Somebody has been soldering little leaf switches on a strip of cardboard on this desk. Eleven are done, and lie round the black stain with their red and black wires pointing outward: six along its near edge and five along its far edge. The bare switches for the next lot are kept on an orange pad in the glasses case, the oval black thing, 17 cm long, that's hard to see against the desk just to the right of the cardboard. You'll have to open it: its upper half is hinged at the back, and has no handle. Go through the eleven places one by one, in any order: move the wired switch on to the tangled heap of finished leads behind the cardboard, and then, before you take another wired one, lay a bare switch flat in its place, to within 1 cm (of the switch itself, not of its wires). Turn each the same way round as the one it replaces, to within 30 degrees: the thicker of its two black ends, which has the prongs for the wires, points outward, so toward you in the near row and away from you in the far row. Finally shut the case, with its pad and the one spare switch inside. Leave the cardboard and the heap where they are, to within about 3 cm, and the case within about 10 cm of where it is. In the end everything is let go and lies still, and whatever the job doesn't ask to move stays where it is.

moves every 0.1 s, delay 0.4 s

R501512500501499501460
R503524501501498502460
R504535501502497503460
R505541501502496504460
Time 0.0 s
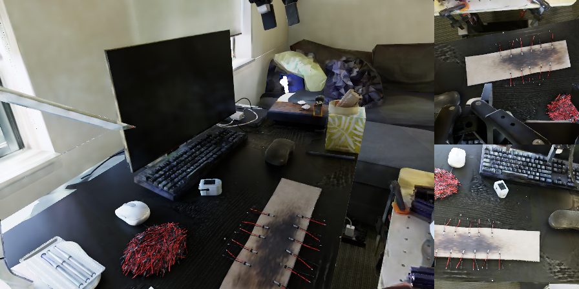C526 R529520394521596483440499420088e620448350

R507542501503496504460
R509541500503496505460
R509540500504496505469
R510539501504495505478
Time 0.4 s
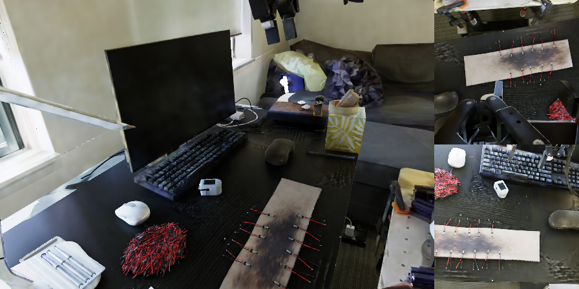C526 R529528394521596483441499419057e620448350

R510538501504495505487
R510538502504495505500
R509538502504495505500
R509538503505495505500
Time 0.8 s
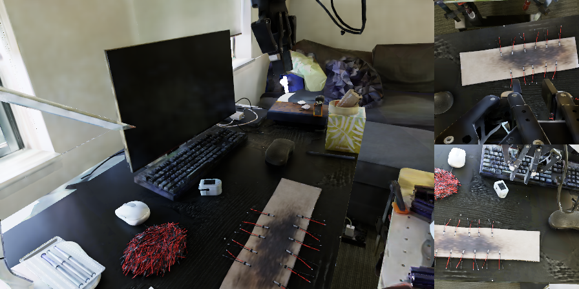C526 R530541394519597485443498418020e621448350

R509538503505495505500
R509538502505495505500
R509538502504495505500
R508538502504495504500
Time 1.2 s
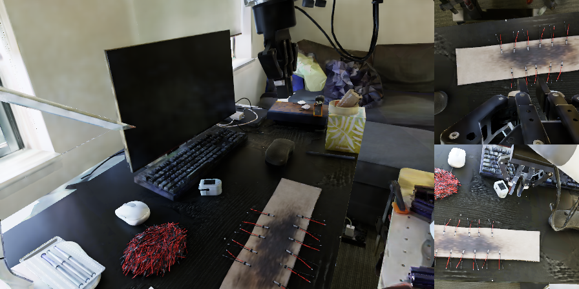C526 R532553394516598487445498416016e622448349

R508539503504494504500
R507540504504494504500
R506541504504495504500
R505541504503495504500
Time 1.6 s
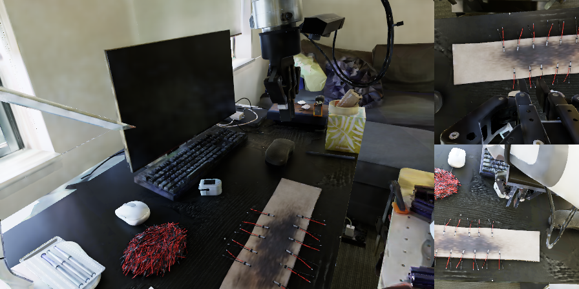C526 R534565394512599490448498415016e622448350

R505541503503495504500
R505541503503495503500
R505541503503495503500
R504541503503495503500
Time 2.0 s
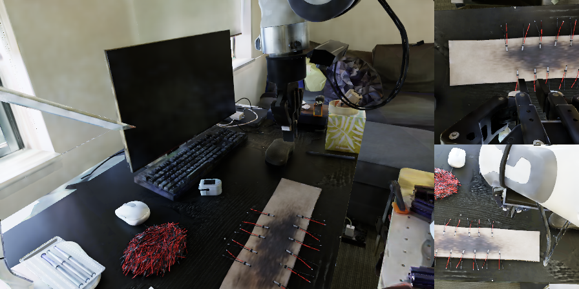C526 R535577395509599493451498413016e619448351

R504541504503494504500
R504542504503494504500
R503530503502495502500
R503527503502496502500
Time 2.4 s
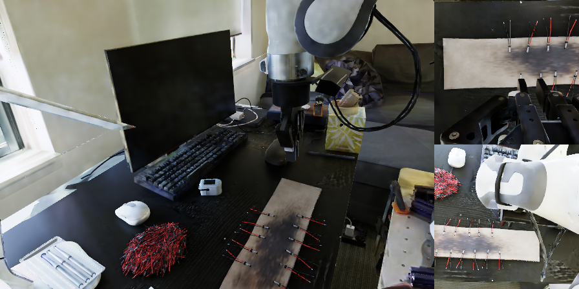C526 R537589395506600495454499411016e613447355

R502524504502496502500
R502523505502496503500
R502518504502497502500
R502516504502497502500
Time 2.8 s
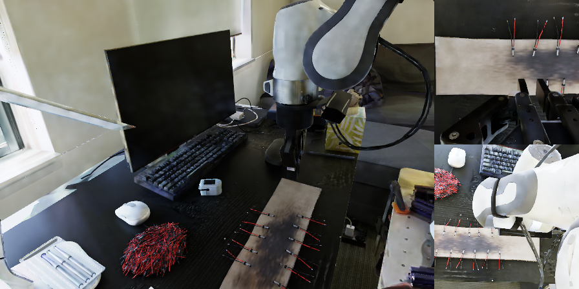C526 R538599395504600497457499410016e606448359

R502514505502497502500
R502512505502498502500
R503512505
R503511505
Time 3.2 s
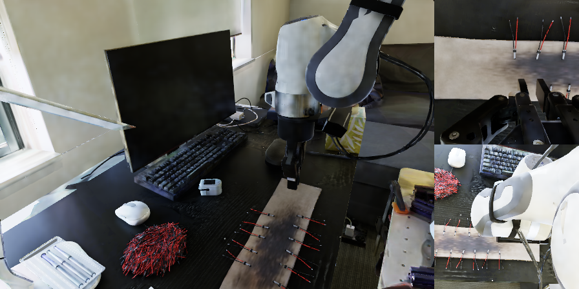C526 R538605395503600498458499409016e600449362

R503511505501498501500
R502511505
R502508505
R502505506
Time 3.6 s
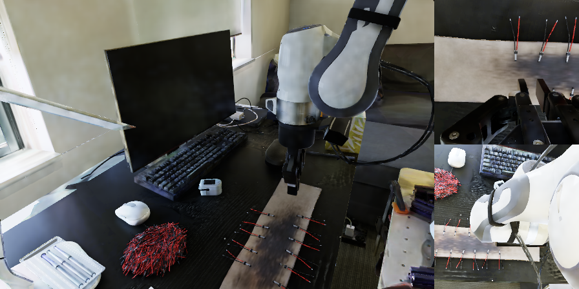C526 R539608395502600499459500409016e596450364

R501502506
R500500506501498502500
R500500506501498502500
R501500506
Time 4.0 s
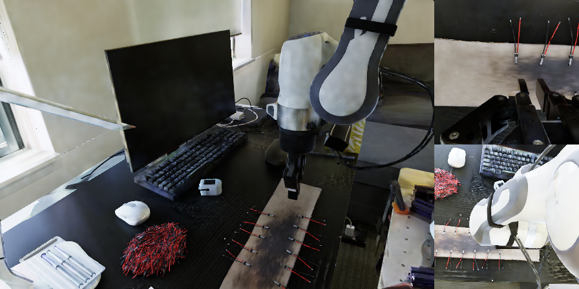C526 R539611394502600499459500409016e594451366

R502500505
R502500503
hold
hold
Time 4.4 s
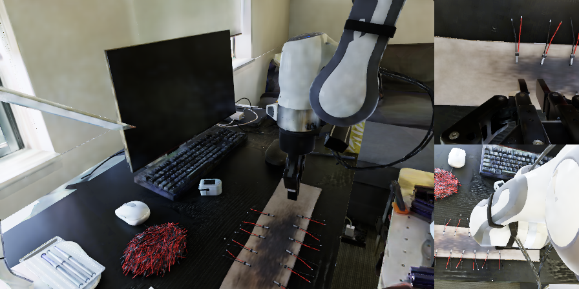C526 R539611395501600499460500408016e593451366

hold
hold
hold
R507510498500500500513
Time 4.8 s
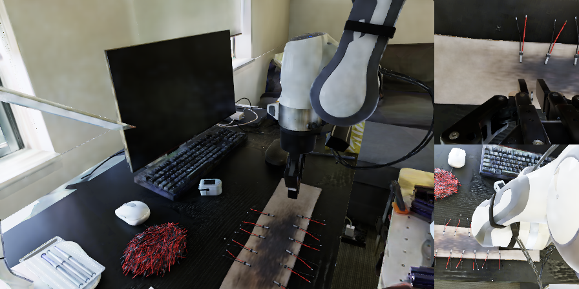C526 R539611396500600500461500408016e593451367

R514519497500500500513
R514519497500500500510
R514523498500500499489
R511524499500500499487
R508522500500500499491
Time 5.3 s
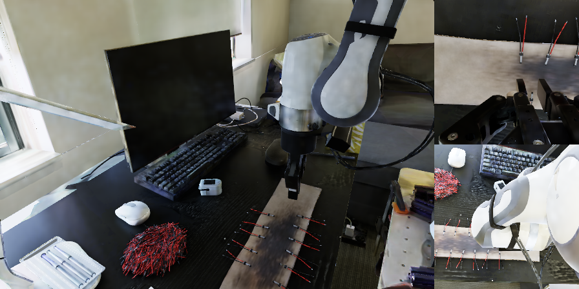C526 R540612396500600500461500408028e592451367

R505522499
R501520499
R498516499
R496514499
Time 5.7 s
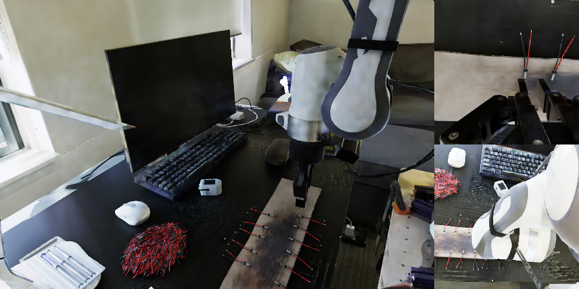C526 R545618396500600500460500408017e587453371

R495512500
R494511501
R494510501
R494509501
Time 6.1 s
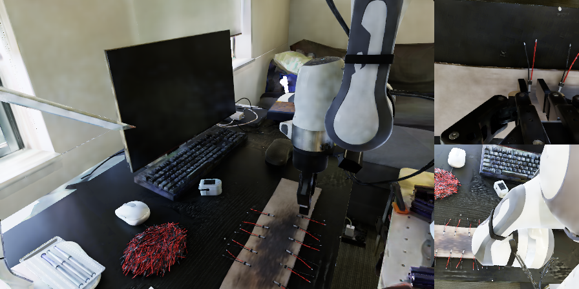C526 R547623395500600500460500408017e582456374

R494508501
R493507501
R493506501
R494505501
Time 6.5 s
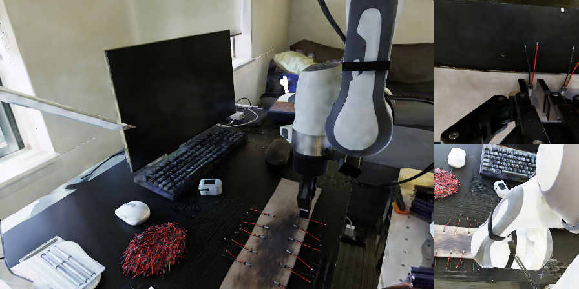C526 R547625395500600500460500408017e579458376

R494505501
R494504501
R494504501
R494504500
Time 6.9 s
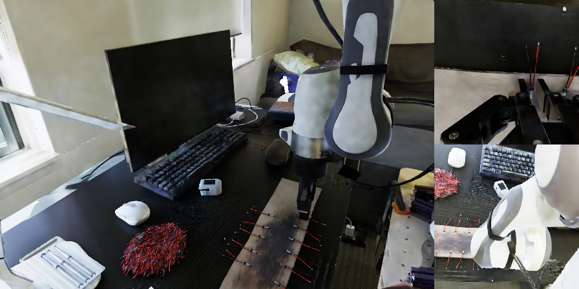C526 R547626395500600500460500408017e578459376

R494504500
R495503500
R496503500
R497502500
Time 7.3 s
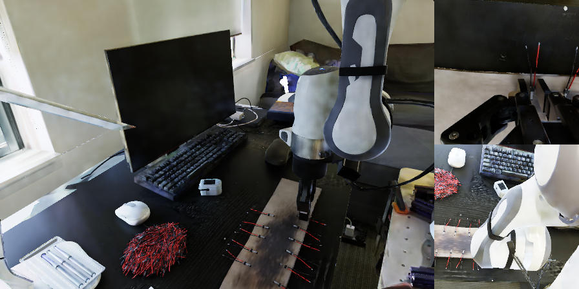C526 R546627395500600500460500408017e577459377

R497502500
R498502499
R498502499
R498502499
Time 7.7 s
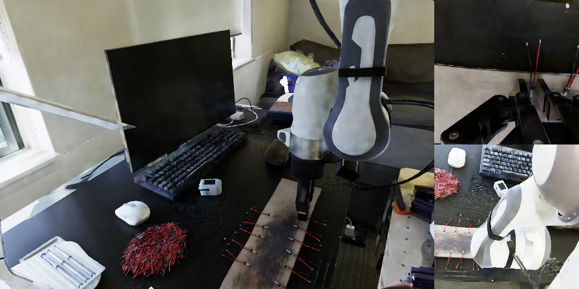C526 R546627395500600500462500408017e577459377

R498502499
R498502499
R499502499
R499502499
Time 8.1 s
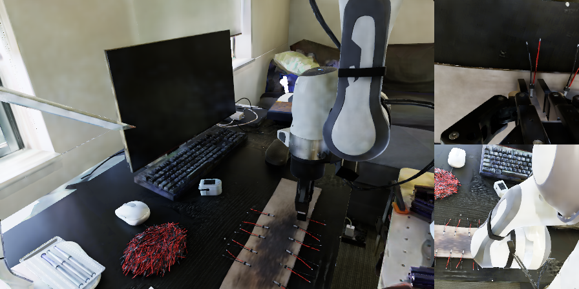C526 R545627395500600500461500408017e577459377

R499502499
R499502499
R499502499
R499501499
R499501499500500500483
R499501499500500500483
R499501498500500500486
R500501497499500500495
R500501497499500500495
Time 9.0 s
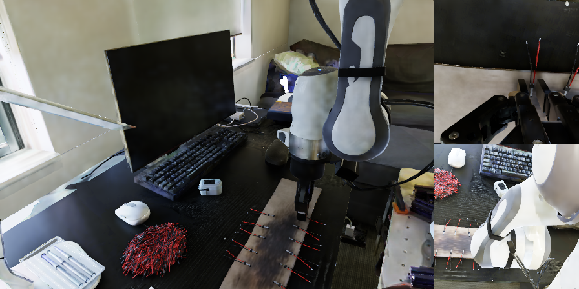C526 R545627396500600500461500408014e577459377

R500501497499500500495
R500501497
R500501497
R500501497
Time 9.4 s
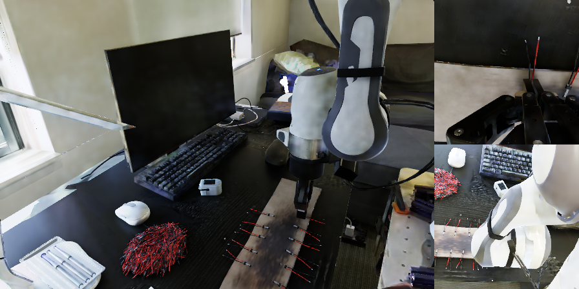C526 R545627396500600501461501408004e577460377

R500501497
R500501497
R500501497
R500501497
R500501497
R500498497
R500495497
R500487497
R501479497
R498472499
R496466503
R498469505
R501475504
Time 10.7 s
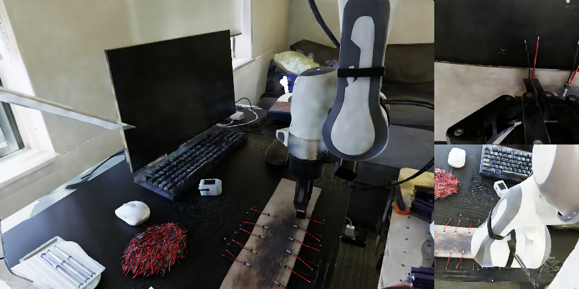C526 R544627395500600500461500408004e578459376

R505482503
R507487501
R508489500
R508490500
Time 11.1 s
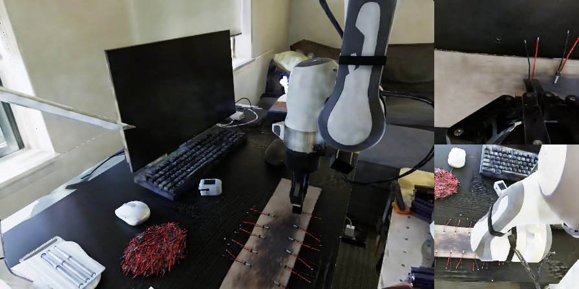C526 R542621396499600500462500408004e582456374

R506490500
R505491500
R504493500
R502496499
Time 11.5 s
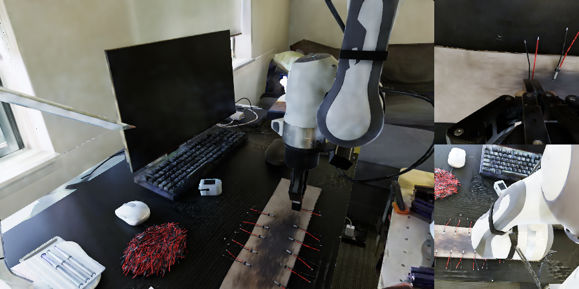C526 R542620396500600499461500408004e584455373

hold
hold
R499502501
R499502501
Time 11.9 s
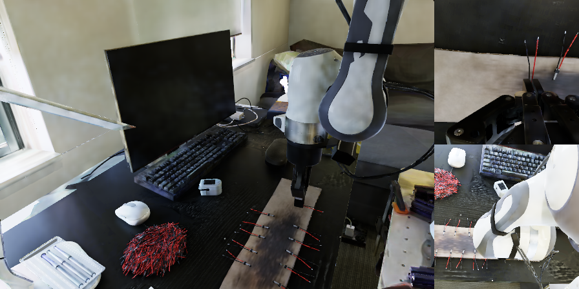C526 R543618396500600500461500408004e587454372

R499502501
R499502501
R499502501
R499502501
R499502501
R499502501
R486501498
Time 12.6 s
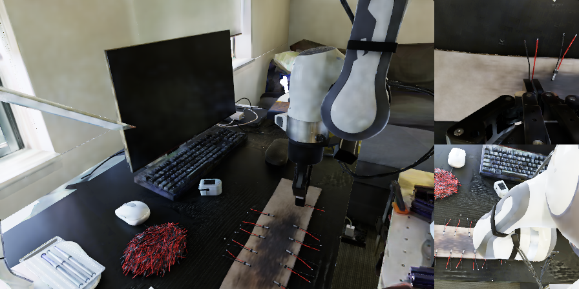C526 R544618396500600500461500408004e588453371

R474500495
R463499491
R456499489501501500495
R455499487
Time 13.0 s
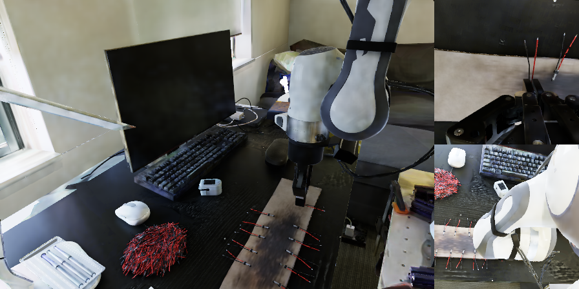C526 R543618396500600500461500408004e587453371

R455500488
R457501491
R458501493501502500495
R458501494
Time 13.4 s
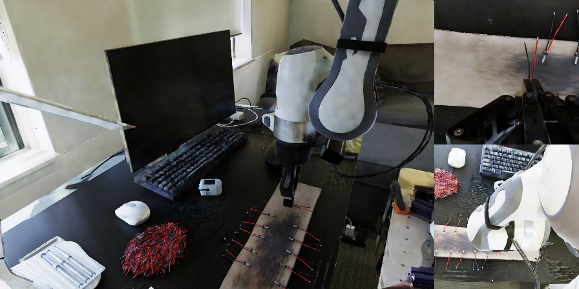C526 R533616393499600500463500407004e585454370

R458501494
R458501493
R457501493501501499495
R457502492
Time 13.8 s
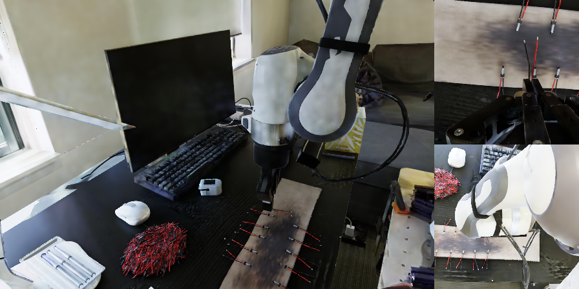C526 R520615390498600500463499407004e581456369

R456503492502501500495
R456504492
R456505491
R457506492
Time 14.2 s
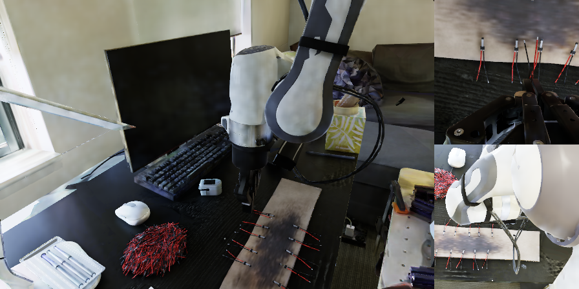C526 R509614387497600500463499407004e576458368

R456506493
R456507494
R456507494502501500496
R456507494
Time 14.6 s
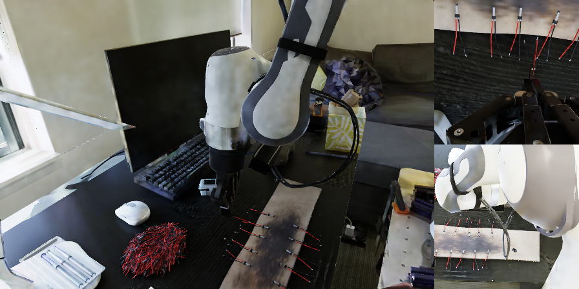C526 R496614384496600500463499407004e571461368

R456507493
R456507493503502499495
R455507493503502499495
R455509493503502499495
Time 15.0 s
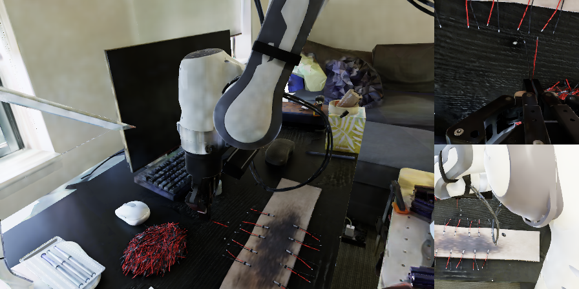C526 R484614381495600500464498407004e565465367

R455512494503502500495
R456513495503502500496
R459514497503501499495
R467513499503501499496
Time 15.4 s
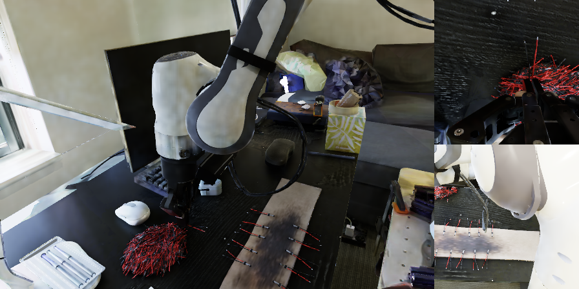C526 R472614377495600500464498407004e560469367

R477513501503502499495
R486514503504502499495
R493513504504502499495
R496511504504502499495
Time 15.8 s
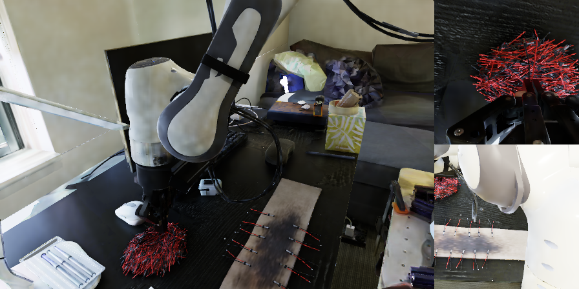C526 R461616375494600499464497407004e554474366

R497508504504502499540
R497505505504502499540
R497504505504502500540
R497503505504502500540
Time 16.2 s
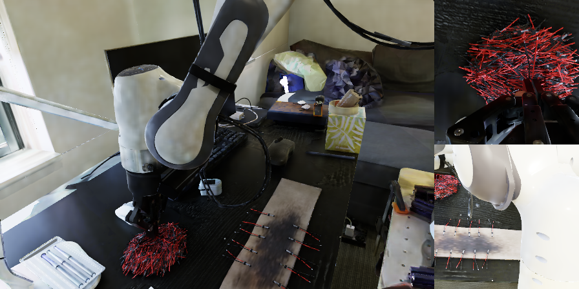C526 R459619374494600499464497407004e552478366

R498503505504501499540
R498503503503501500540
R498503502502501500540
R499502501501501500538
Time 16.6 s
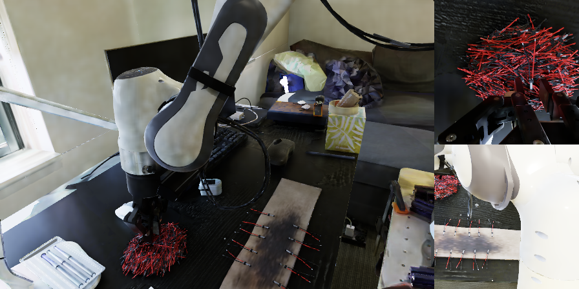C526 R459619374494600500463498407032e551478366

R499501501500501500530
R500500501500500500521
R500499500500500500512
hold
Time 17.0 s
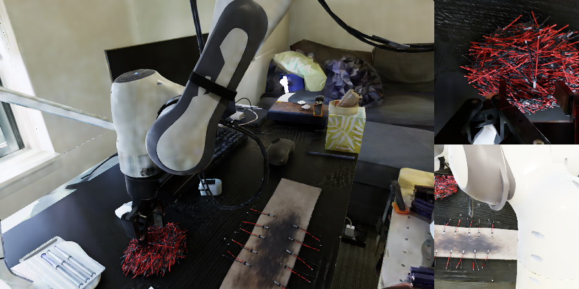C526 R458620375495600503463501407066e550479365

hold
hold
hold
hold
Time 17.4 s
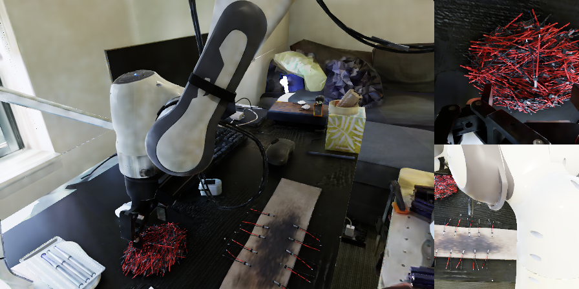C526 R458620375495600503462501407087e550479365

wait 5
R501495500
R501491500
R501483500
R501476500
R502479500
R503484499
R504491499
R505496498
R505498498
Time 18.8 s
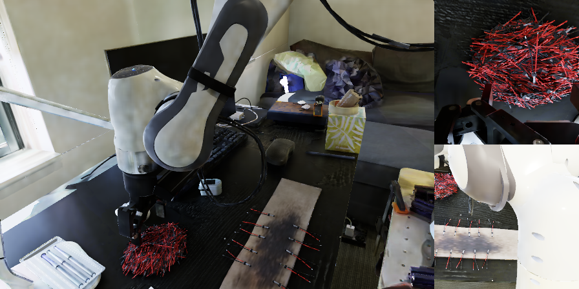C526 R457616376495600503462501407087e551478365

R505498498
R505498498
R504498498
R504498498
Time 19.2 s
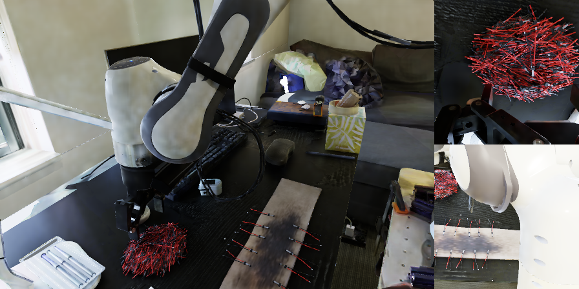C526 R457615376495600504462501407087e552476365

R503498499
R501499500
R500499500
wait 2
R502500510499503500500e501500505
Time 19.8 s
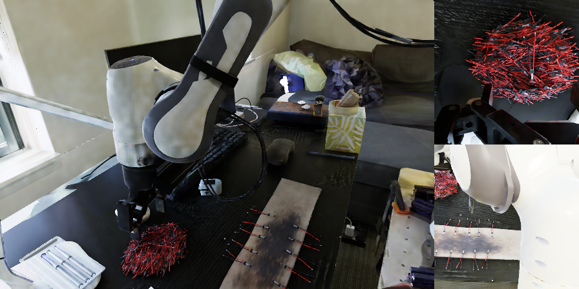C526 R458614375495600503462501407087e553476365

R510498535499512500500e505497514
R524494572498525499500e513492527
R544489611498539499500e523486539
R568484641498551499500e535481548
